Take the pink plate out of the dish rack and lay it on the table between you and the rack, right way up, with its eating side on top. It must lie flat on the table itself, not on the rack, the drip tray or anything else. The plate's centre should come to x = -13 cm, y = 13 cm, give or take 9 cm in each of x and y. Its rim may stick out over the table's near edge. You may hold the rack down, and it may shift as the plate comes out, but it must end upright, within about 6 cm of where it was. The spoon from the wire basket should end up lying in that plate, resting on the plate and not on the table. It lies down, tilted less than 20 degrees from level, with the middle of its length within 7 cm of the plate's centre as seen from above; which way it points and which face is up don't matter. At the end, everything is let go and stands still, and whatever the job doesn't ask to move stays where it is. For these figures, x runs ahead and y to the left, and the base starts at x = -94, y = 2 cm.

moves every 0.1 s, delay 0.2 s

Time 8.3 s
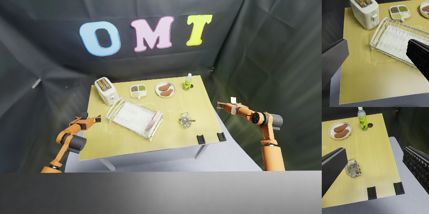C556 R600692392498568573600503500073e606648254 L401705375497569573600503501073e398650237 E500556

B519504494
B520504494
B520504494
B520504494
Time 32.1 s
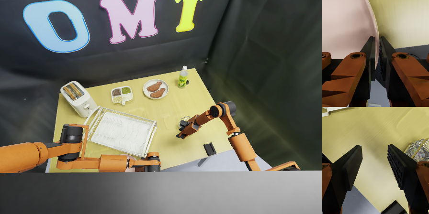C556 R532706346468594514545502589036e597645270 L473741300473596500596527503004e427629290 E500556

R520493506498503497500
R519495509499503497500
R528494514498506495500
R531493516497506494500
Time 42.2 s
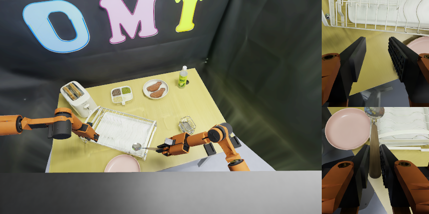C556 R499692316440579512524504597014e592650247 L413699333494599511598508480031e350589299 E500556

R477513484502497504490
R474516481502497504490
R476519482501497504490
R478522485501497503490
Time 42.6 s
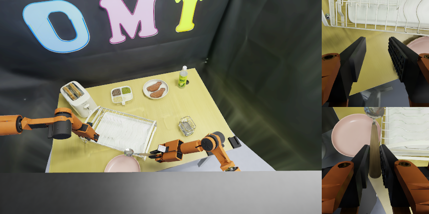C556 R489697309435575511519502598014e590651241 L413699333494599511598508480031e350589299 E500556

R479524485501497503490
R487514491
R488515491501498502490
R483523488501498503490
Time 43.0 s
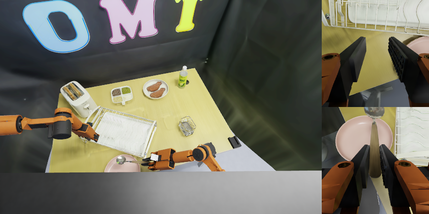C556 R481706302432572508515503599014e587651236 L413699333494599511598508480031e350589299 E500556

R481526487501498503490
R489515492
R491517493
R488526491501499502490
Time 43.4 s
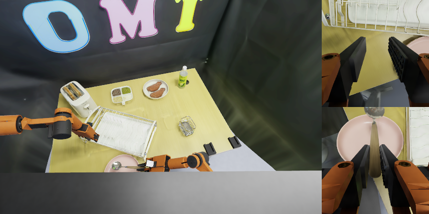C556 R475714298429570508512501599014e585651234 L413699333494599511598508480031e350589299 E500556

R490520494
R494520496
R496523498500499500490
R498518499
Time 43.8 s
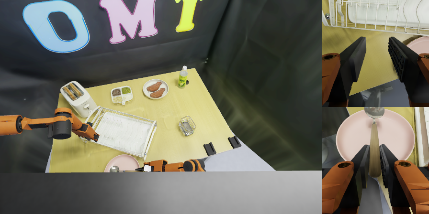C556 R471722296427568508511501599014e584651234 L413699333494599511598508480031e350589299 E500556

R499514500
R499514500
R500512500
R500510500
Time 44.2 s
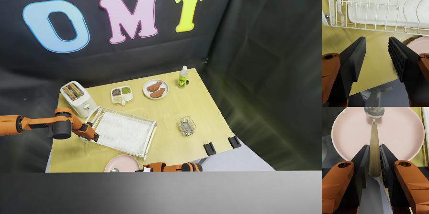C556 R470731295427568507510501599014e582650236 L413699333494599511598508480031e350589299 E500556

R499506500
R499504500
R500505500
R500506500
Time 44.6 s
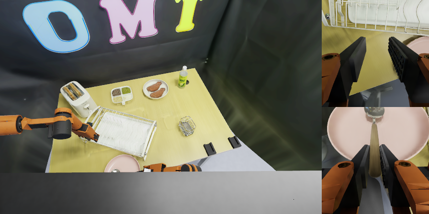C556 R470733295427568507510501599014e581650236 L413699333494599511598508480031e350589299 E500556

R500505500
R500504500
R500503500
R499502500
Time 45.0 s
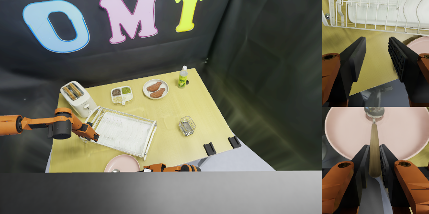C556 R470736295427568507510501599014e581650237 L413699333494599511598508480031e350589299 E500556

R499503500
R500503500
hold
hold
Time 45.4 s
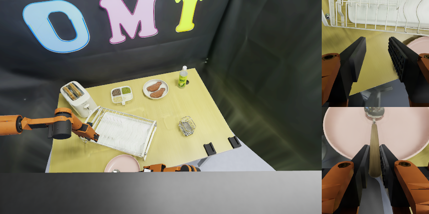C556 R470736295427568507510501599014e580650237 L413699333494599511598508480031e350589299 E500556

hold
R500500500500500500521
R500500500500500500521
R500500500500500500519
R500500500500500500505
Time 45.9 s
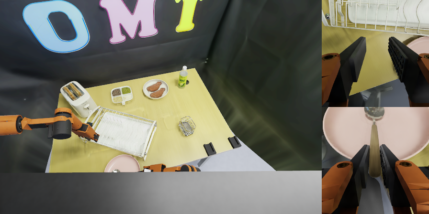C556 R470736295427568507510501599021e580650237 L413699333494599511598508480031e350589299 E500556

hold
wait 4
R501498500
R503495499
R507489499
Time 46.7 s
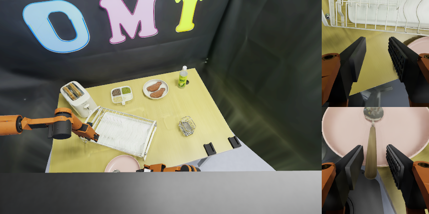C556 R470736295427568507510501599033e581650237 L413699333494599511598508480031e350589299 E500556

R510483499
R517478498
R523474497
R530472497
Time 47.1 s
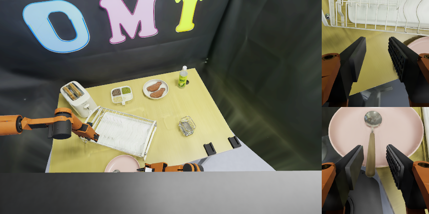C556 R473729295427568507510500599033e585651235 L413699333494599511598508480031e350589299 E500556

R535470496
R532473497
R530478496
R520485497
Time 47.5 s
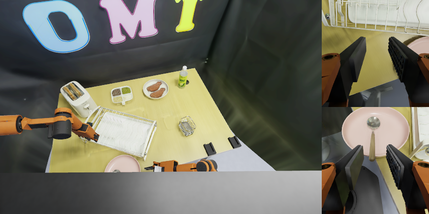C556 R485716294427568507510500599033e596651230 L413699333494599511598508480031e350589299 E500556

R514491498
R506496500
hold
hold
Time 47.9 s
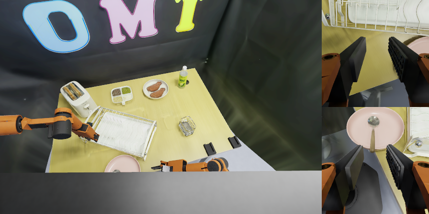C556 R493710293427568508510500599033e602650227 L413699333494599511598508480031e350589299 E500556

hold
hold
hold
hold
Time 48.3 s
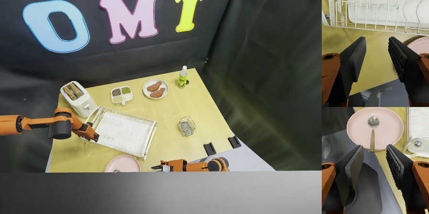C556 R493710293427568508510500599033e602650227 L413699333494599511598508480031e350589299 E500556

hold
hold
hold
hold
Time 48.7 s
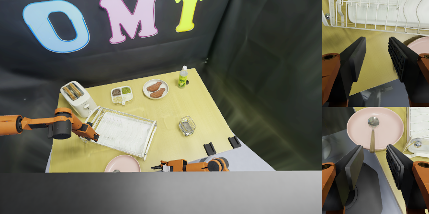C556 R493710293427568507510500599033e602650227 L413699333494599511598508480031e350589299 E500556

hold
hold
hold
hold
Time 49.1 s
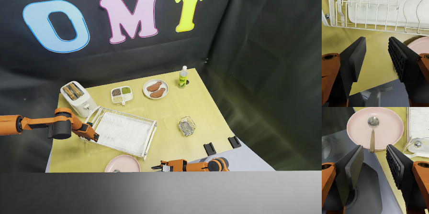C556 R493710293427568507510500599033e602650227 L413699333494599511598508480031e350589299 E500556

done
